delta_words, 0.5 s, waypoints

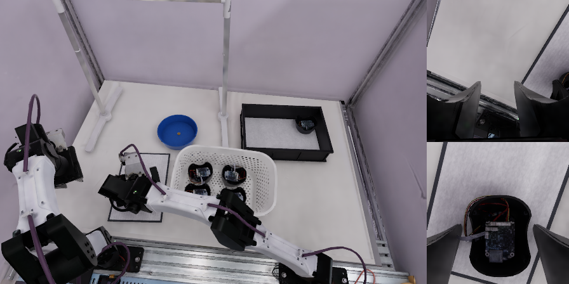R -222 835 365, -18 71 67, 96 -1 28, 86. L -412 734 352, -17 91 37, 92 1 40, 42. Camera 874, 2 83 56, 100 -3 0

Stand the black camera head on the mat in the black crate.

R right 1 up 2 tipaway 0 close 32 L close 1
